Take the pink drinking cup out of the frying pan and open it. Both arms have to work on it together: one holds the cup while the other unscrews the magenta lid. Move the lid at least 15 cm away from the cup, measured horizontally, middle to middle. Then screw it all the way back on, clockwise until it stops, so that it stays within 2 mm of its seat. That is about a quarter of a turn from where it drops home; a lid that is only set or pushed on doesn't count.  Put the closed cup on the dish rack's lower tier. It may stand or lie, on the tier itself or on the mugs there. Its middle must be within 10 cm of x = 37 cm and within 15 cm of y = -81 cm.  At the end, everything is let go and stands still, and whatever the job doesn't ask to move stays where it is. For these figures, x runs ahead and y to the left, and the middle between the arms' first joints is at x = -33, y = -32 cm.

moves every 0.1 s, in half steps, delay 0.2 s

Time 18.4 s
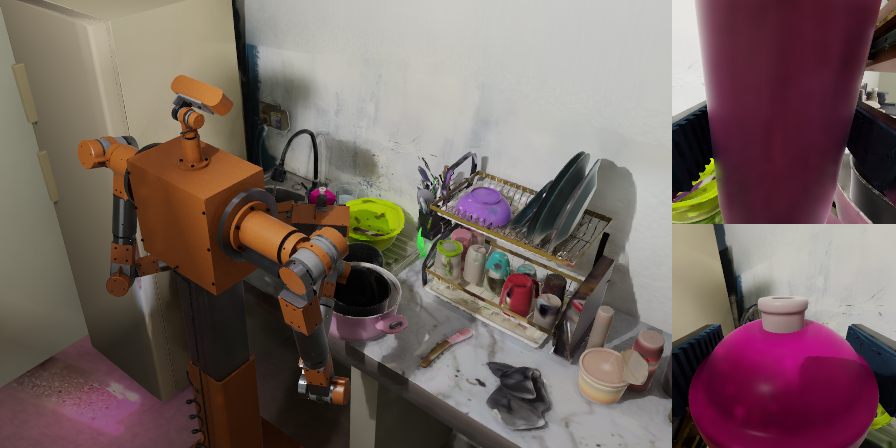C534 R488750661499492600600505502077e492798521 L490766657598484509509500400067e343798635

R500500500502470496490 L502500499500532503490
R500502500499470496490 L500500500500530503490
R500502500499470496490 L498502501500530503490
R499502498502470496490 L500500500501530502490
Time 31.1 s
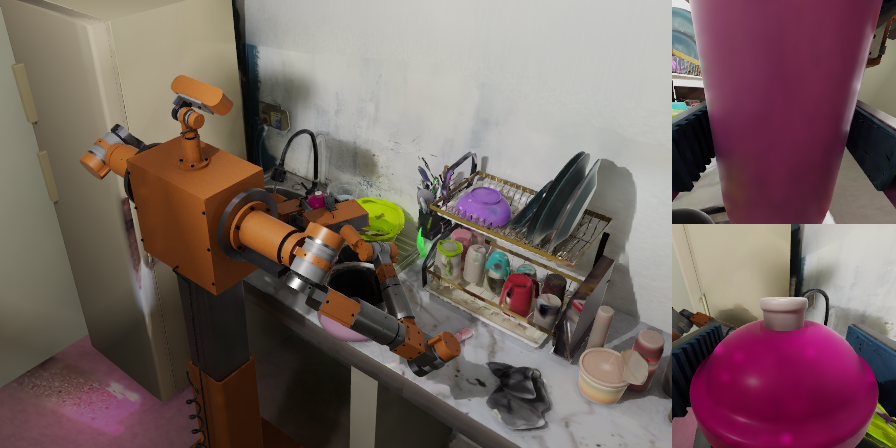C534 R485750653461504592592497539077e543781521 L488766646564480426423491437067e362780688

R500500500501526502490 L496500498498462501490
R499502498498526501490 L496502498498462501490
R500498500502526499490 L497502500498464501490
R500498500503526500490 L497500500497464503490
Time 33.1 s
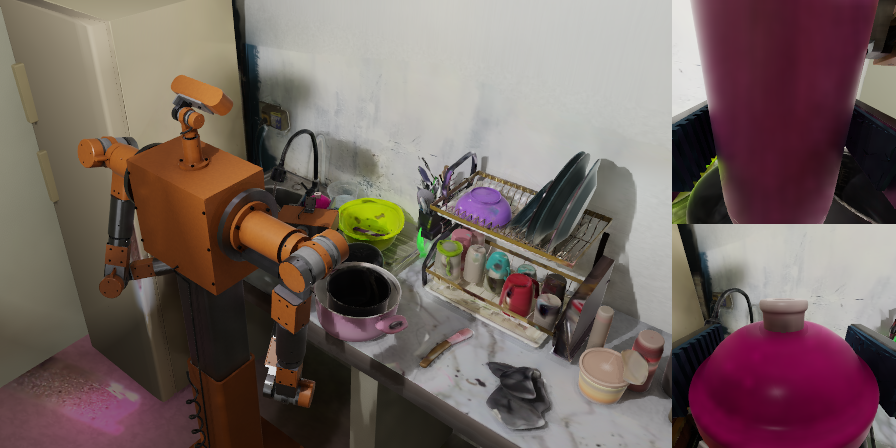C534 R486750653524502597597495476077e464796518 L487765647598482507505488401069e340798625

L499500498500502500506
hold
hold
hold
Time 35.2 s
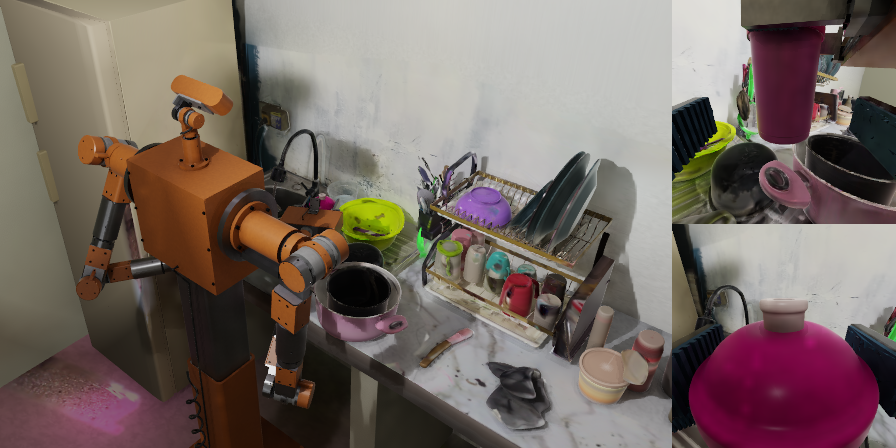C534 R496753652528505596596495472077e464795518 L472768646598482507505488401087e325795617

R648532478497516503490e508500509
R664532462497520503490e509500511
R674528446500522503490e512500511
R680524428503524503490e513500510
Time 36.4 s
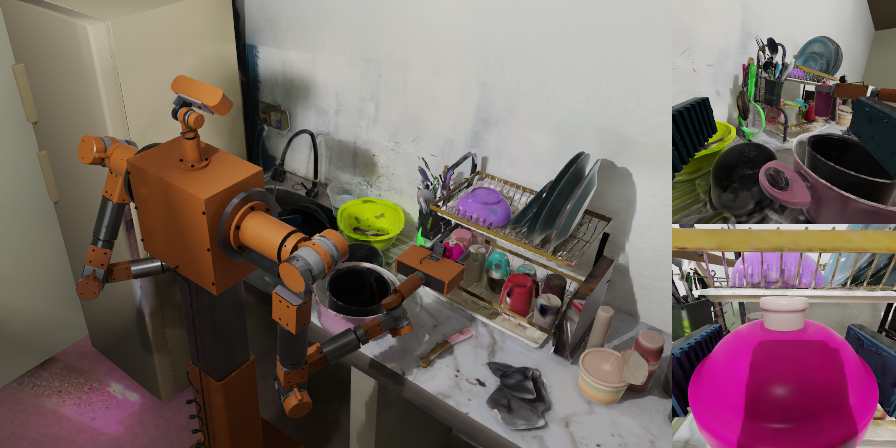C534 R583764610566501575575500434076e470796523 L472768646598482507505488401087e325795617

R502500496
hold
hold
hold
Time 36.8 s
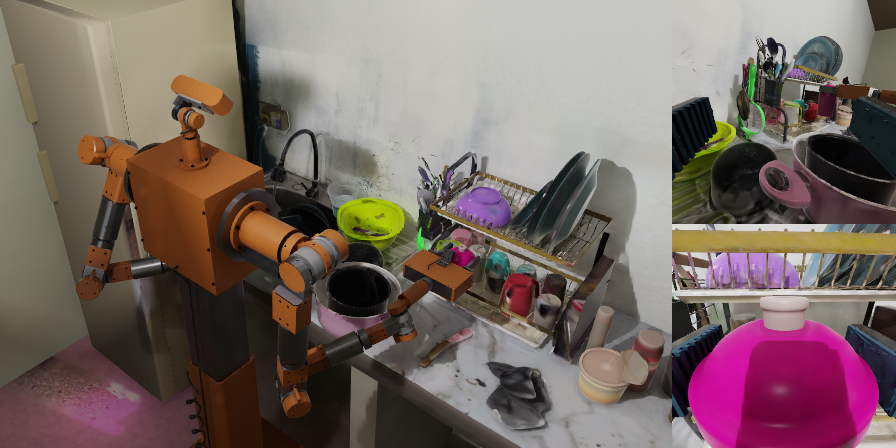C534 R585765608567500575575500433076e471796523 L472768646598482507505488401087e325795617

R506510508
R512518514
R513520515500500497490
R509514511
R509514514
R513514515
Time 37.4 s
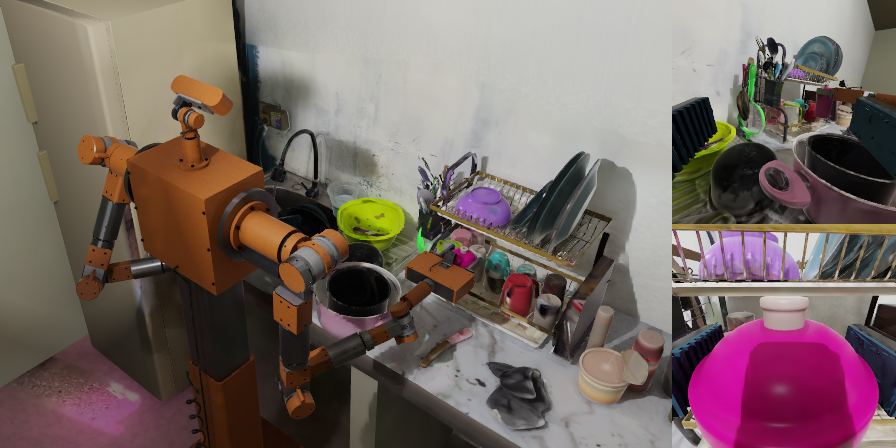C534 R588769611567499574574500433076e473796522 L472768646598482507505488401087e325795617

R515516518
R515516518502500499490
R515516518
R515518518
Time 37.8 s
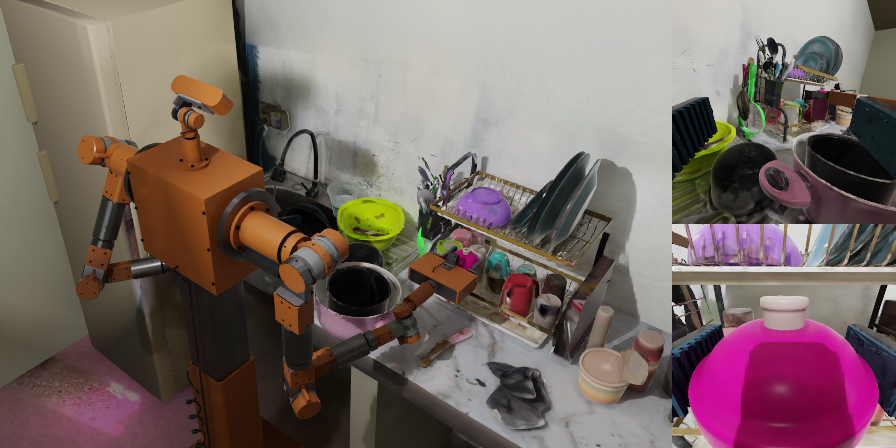C534 R590771614567498574574500433076e476797522 L472768646598482507505488401087e325795617

R510510512
R512504514
R515502518
R518500521
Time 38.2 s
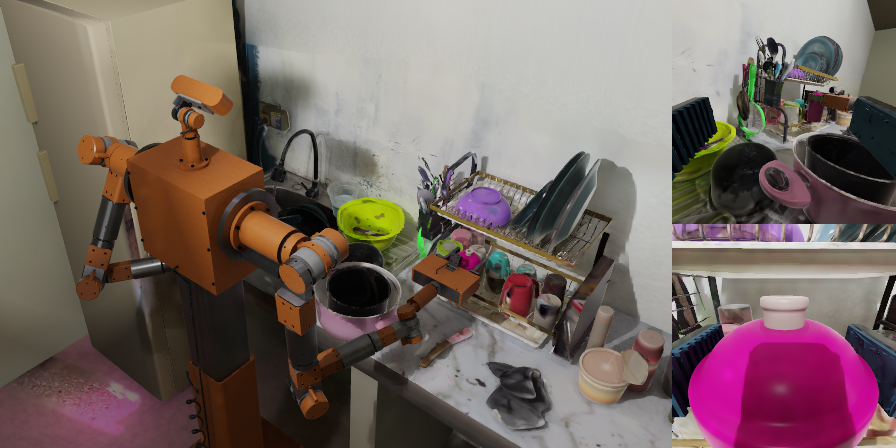C534 R594774618567498574574500433076e480797523 L472768646598482507505488401087e325795617

R520498520
R521498522
R519500523
R517500520
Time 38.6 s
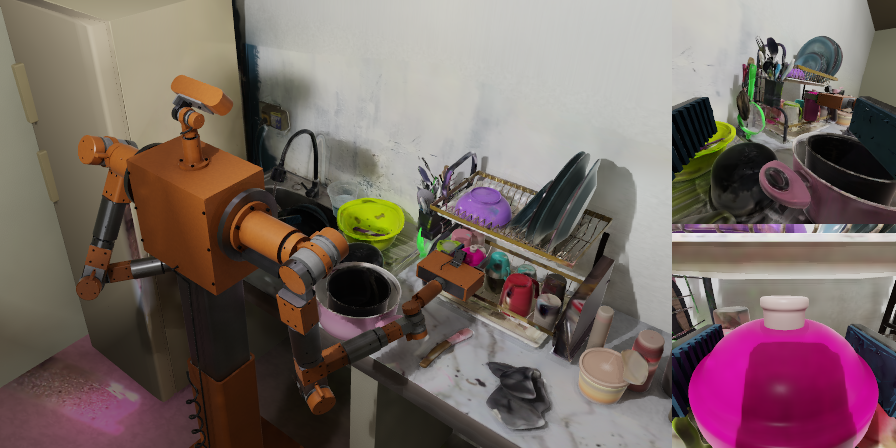C534 R598774622567498574574500433076e484797527 L472768646598482507505488401087e325795617

R513506515
R512512511
R510514512
R509512511
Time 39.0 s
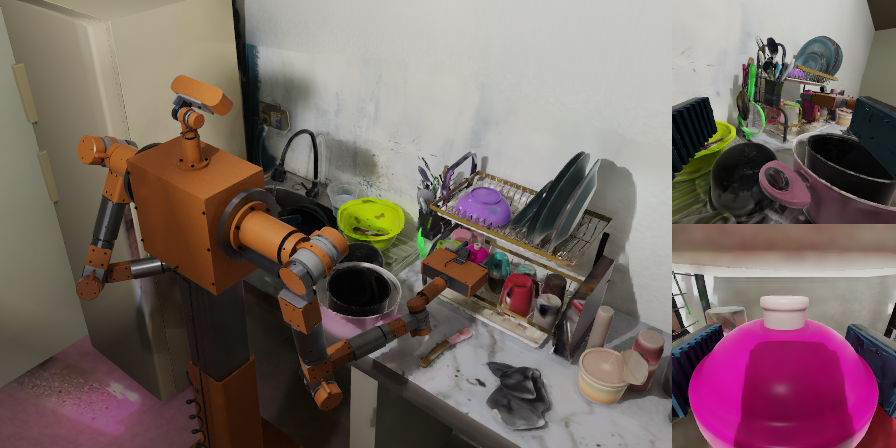C534 R600776625567498574574500433076e487797528 L472768646598482507505488401087e325795617

R508512509
R508510509
R506510508
R505510506e517502489
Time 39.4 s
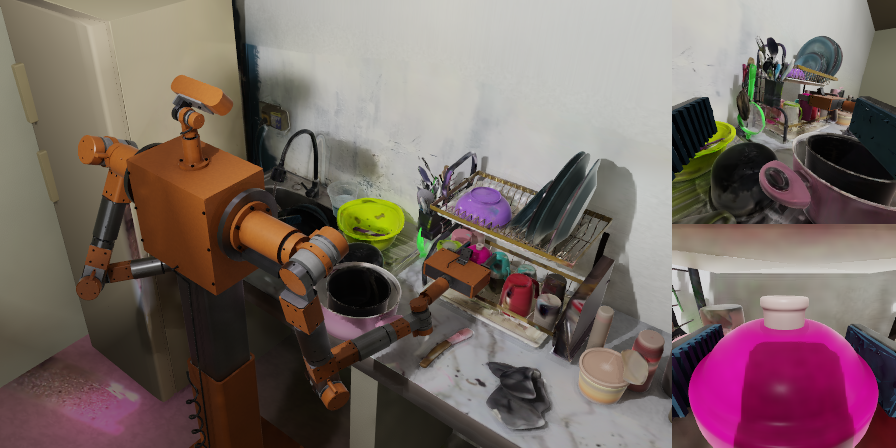C534 R602777627567497574574500433076e490797528 L472768646598482507505488401087e325795617

R504506505
R503508503
R501510502
R500508500
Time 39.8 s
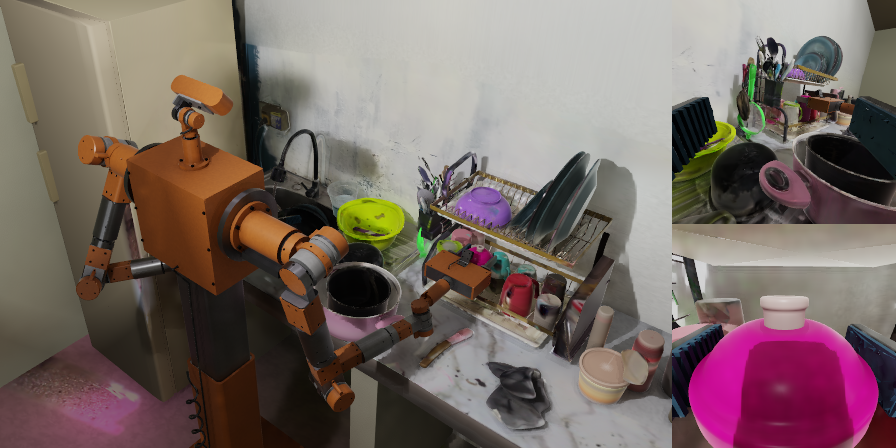C534 R603780628567498574574500433076e493797526 L472768646598482507505488401087e325795617

R500506500
R500508500
R500508500
R500508500
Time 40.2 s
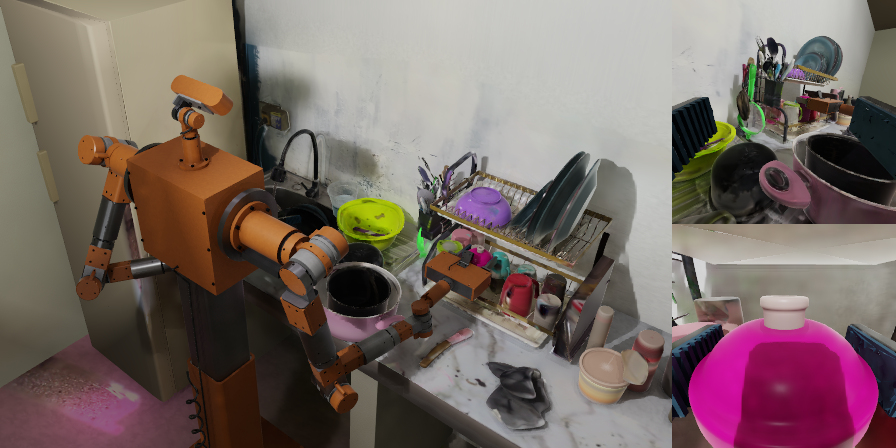C534 R603781628567498574574500433076e494797524 L472768646598482507505488401087e325795617

R498508501
R500508500
R500506500
R500506500e492500506
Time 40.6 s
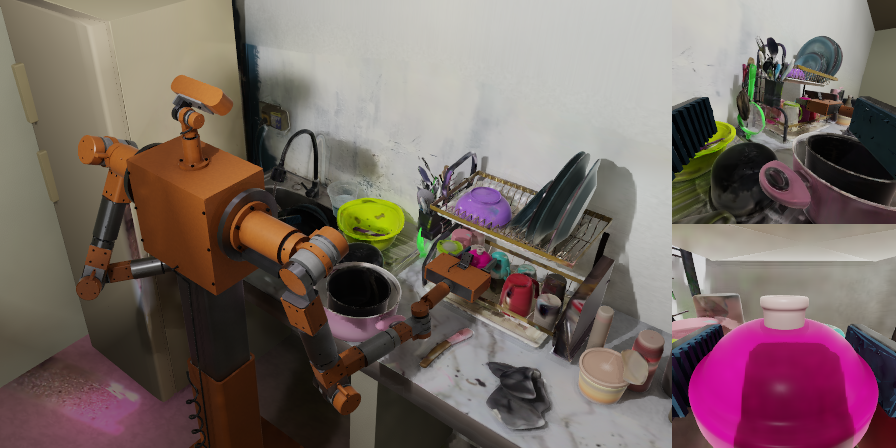C534 R603782628567498574574500433076e494797523 L472768646598482507505488401087e325795617

R500508500e491500508
R500508500
R498504501
hold
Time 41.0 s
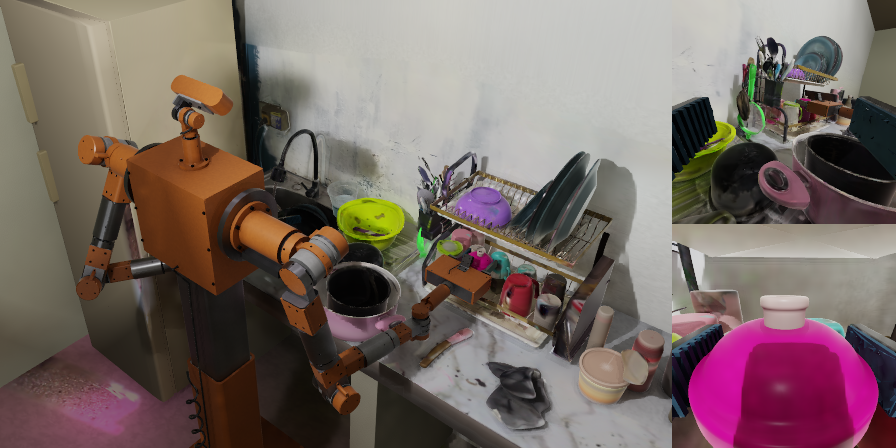C534 R603784628567498574574499433076e494797523 L472768646598482507505488401087e325795617

hold
hold
R500500500502500499514
R500500500502500499512
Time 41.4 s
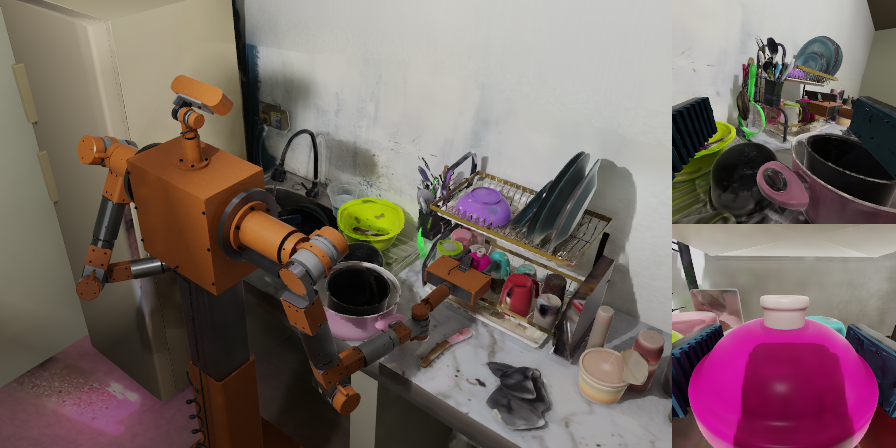C534 R603784628567498574574499433076e494797523 L472768646598482507505488401087e325795617

R498502501500500500510
hold
hold
hold
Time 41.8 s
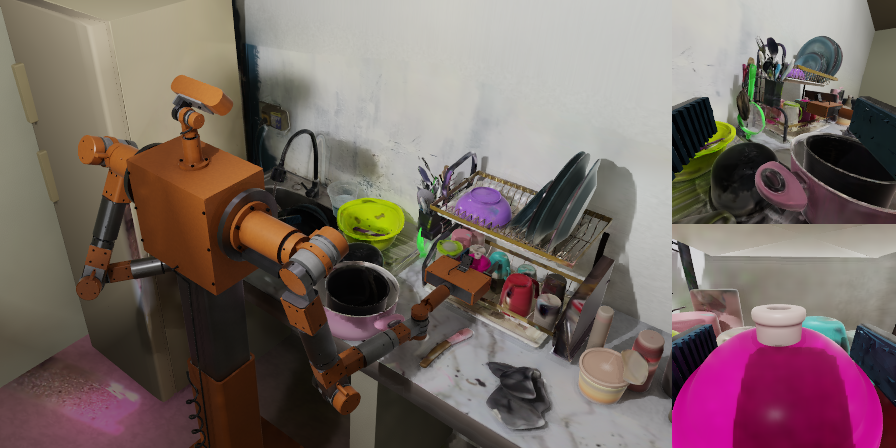C534 R603784628567497574574499433088e494797523 L472768646598482507505488401087e325795617

hold
hold
hold
hold
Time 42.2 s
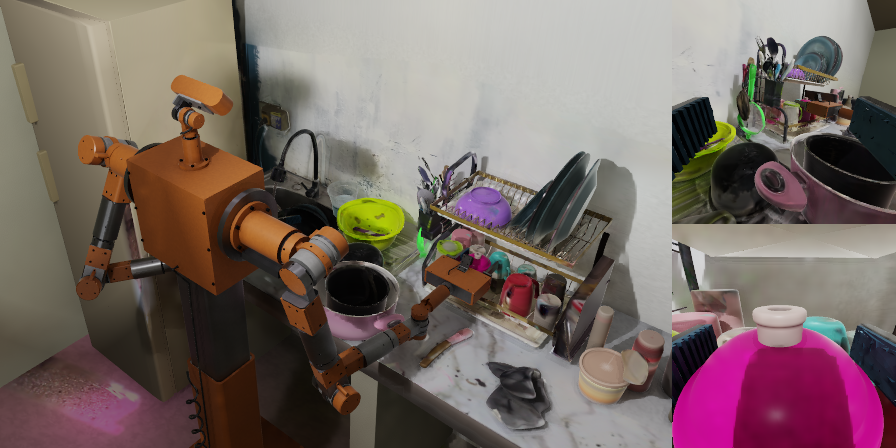C534 R603784628567497574574499433088e494797523 L472768646598482507505488401087e325795617

R499496498500498500500e503500495
R494484492502494499500e504500486
R486472483502490499500e502502475
R478468474500488500500e502500465
R473470468497486500500e502500456
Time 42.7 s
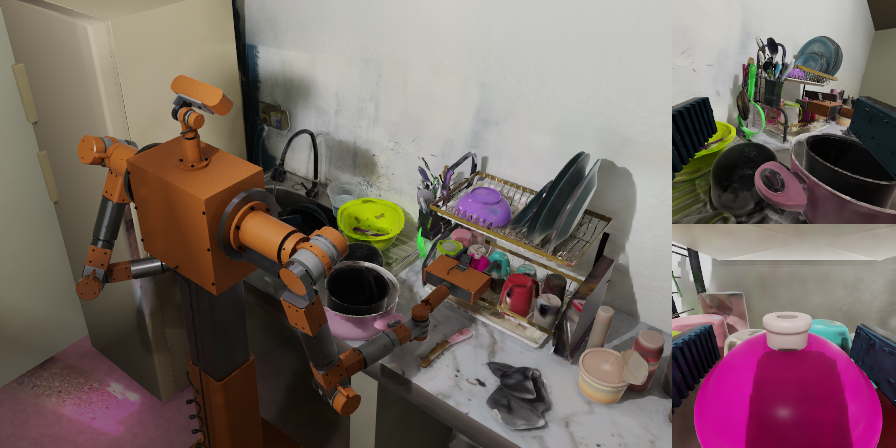C534 R601781627563496577577500437088e494798520 L472768646598482507505488401087e325795617

R471480462493486504500e504500452
R471490456488488507500e504498449
R476500452485490507500e503496451
R483508452484494508500e504496455
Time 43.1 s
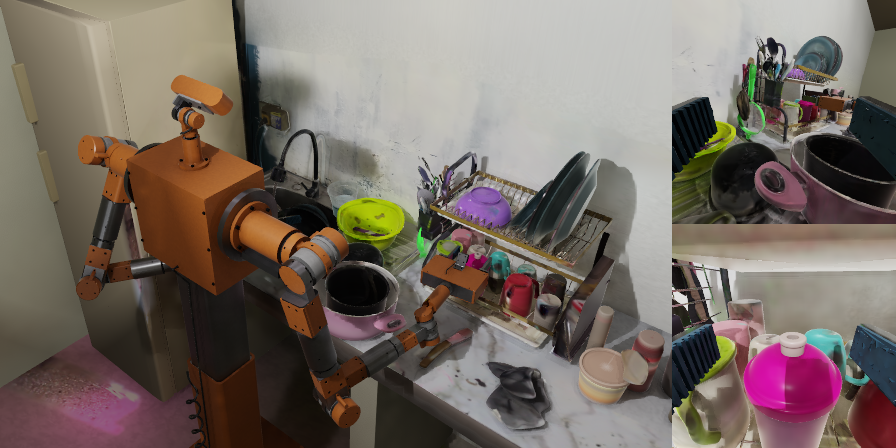C534 R594777620555502584584500445088e495797511 L472768646598482507505488401087e325795617

R488512455485498510500e503496461
R493510461488502507500e503496469
R497508474493502504500e500498482
R498502491e499498493
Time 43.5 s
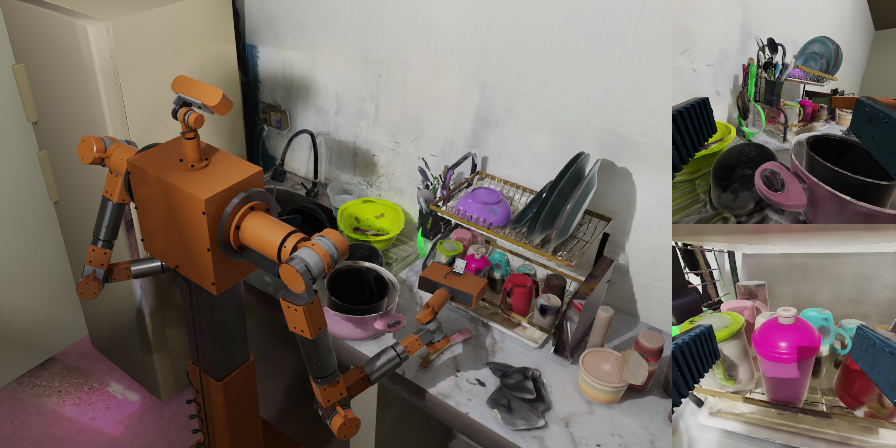C534 R591779611552515584585499447088e496797504 L472768646598482507505488401087e325795617

hold
hold
hold
hold
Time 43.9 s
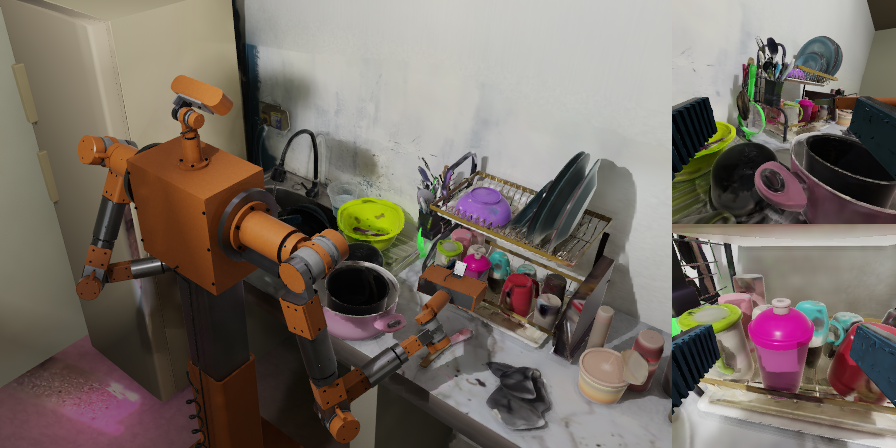C534 R591779610552516584585499447088e496796502 L472768646598482507505488401087e325795617

hold
hold
hold
hold
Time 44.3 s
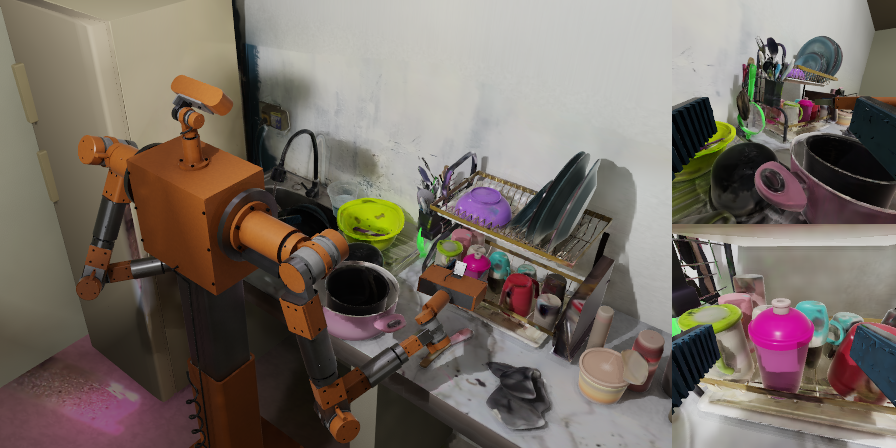C534 R591779610552516584585499447088e496796502 L472768646598482507505488401087e325795617

hold
hold
hold
hold
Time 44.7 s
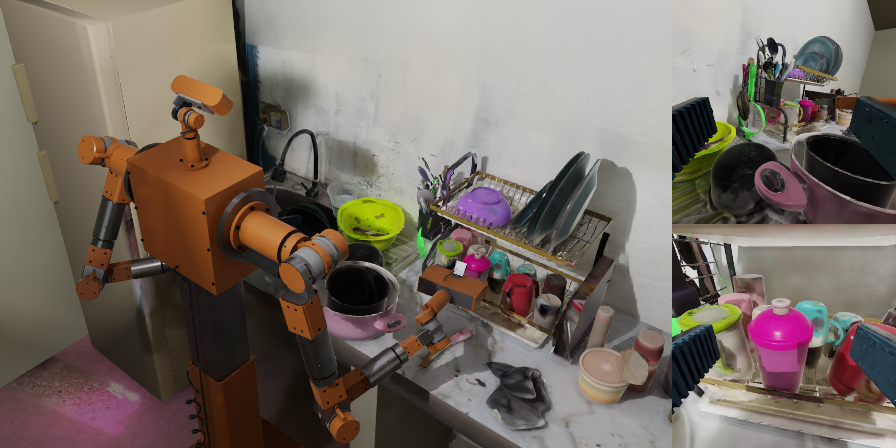C534 R591779610552516584585499447088e496796502 L472768646598482507505488401087e325795617

hold
hold
hold
hold
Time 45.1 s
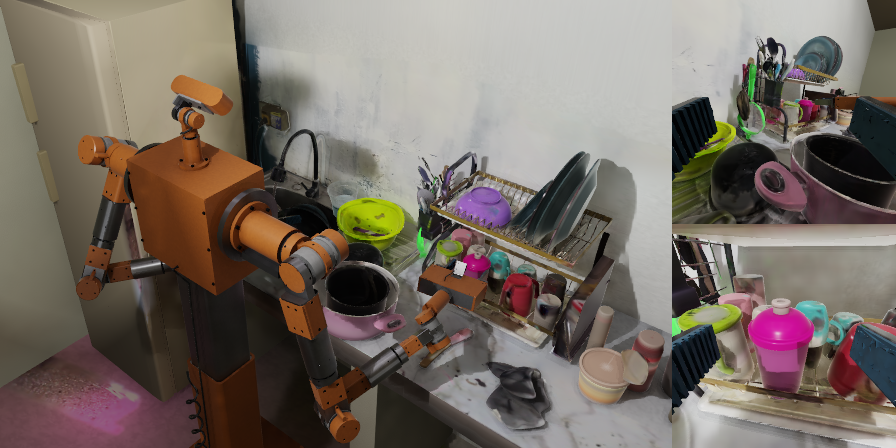C534 R591779610552516584585499447088e496796502 L472768646598482507505488401087e325795617

done
